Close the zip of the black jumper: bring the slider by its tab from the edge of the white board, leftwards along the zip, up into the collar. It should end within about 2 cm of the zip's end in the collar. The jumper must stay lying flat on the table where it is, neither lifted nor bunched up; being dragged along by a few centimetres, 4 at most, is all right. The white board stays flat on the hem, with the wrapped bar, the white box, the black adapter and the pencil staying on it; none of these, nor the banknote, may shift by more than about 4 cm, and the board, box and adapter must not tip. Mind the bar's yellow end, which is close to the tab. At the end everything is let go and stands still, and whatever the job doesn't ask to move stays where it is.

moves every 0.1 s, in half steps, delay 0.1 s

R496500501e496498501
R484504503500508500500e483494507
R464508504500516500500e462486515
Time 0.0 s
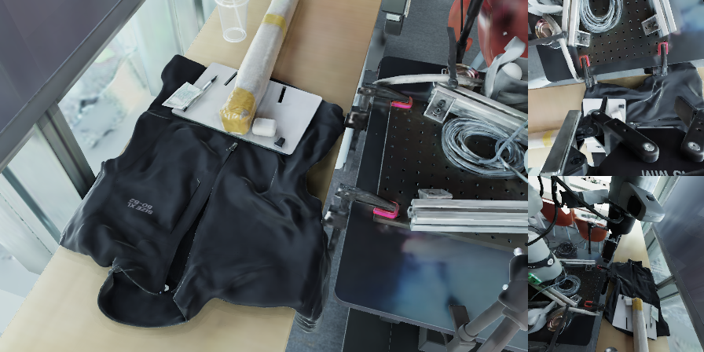C553 R545593381507600498459501409088e649489350

R439512509500528502500e435480524
R413520511498538502500e405474535
R391530515498546500500e376472544
R371544517498554500500e349474553
R355560519496562499500e326482559
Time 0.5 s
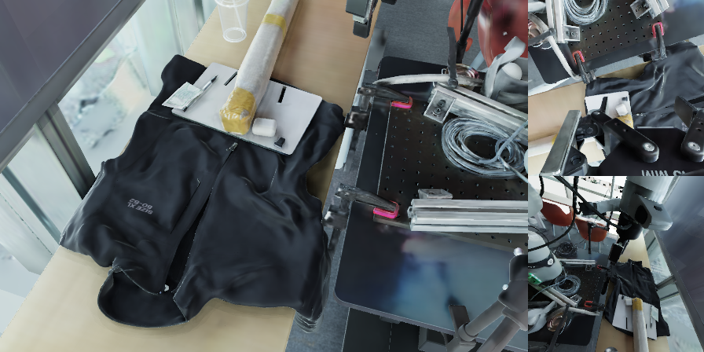C553 R534596383504600499442501418088e639486354

R345580521496568499500e308496562
R340598524495572497500e296512562
R338618524497574496500e289532559
R340634526497578496500e288550555
R346650525498578498500e292570551
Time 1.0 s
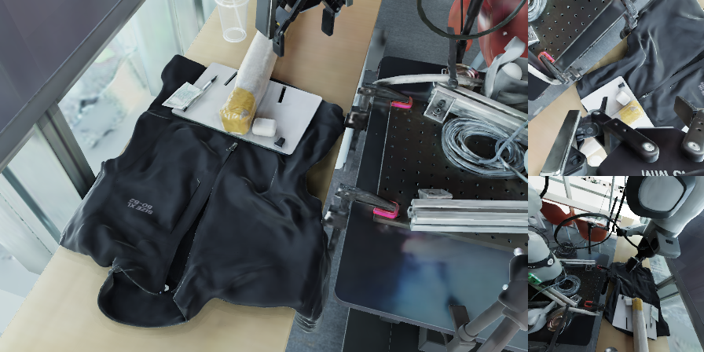C553 R510611387502600497414500449088e610486363

R356662525500578498500e302586543
R370668523502576498500e316600536
R384670520502572498500e333610529
R400666520502566500500e352614522
R414656517504562501500e373612516
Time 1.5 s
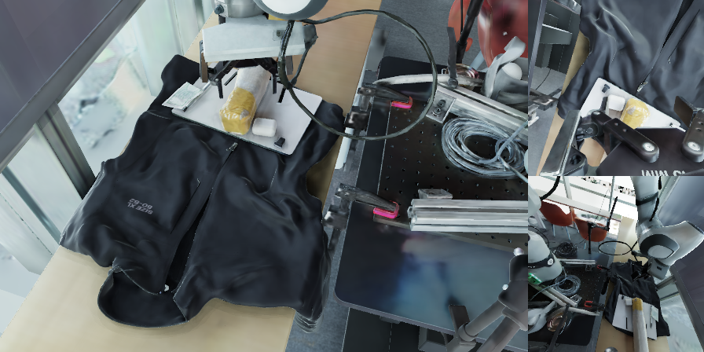C553 R489640391501600497400501493088e578500370

R430640516504554501500e394606510
R441620512504546501500e416594507
R453592510502536502500e436578503
R463562509502526502500e455556500
R473532507502518502500e475534498
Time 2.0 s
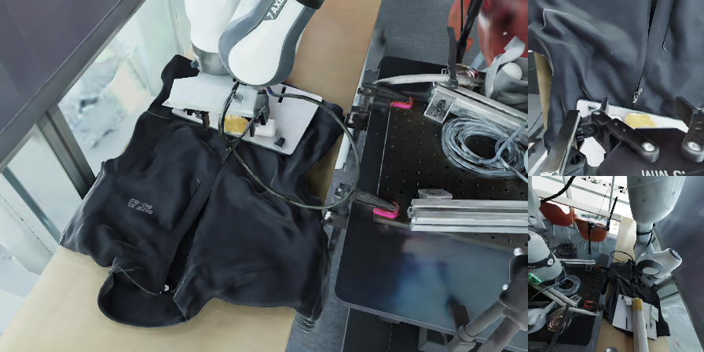C553 R481664393501600499402501521088e561516373

R479512506500512502500
R482500503500508500500
R486498502
R490498502
R494500501
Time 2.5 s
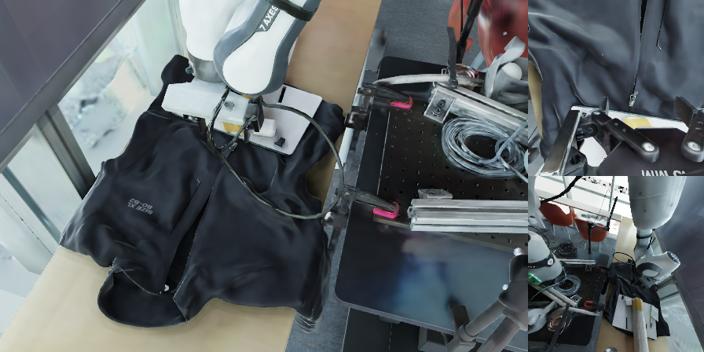C553 R478666393500600500403500526088e559519373

R496502501
hold
hold
hold
hold
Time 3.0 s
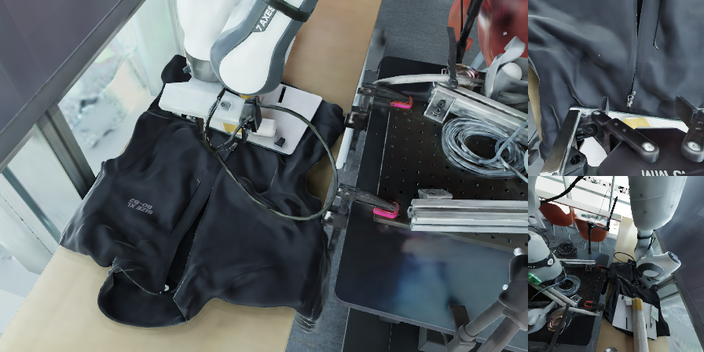C553 R478667394500600500404500528088e558520373

hold
hold
hold
hold
R503516506500498502460
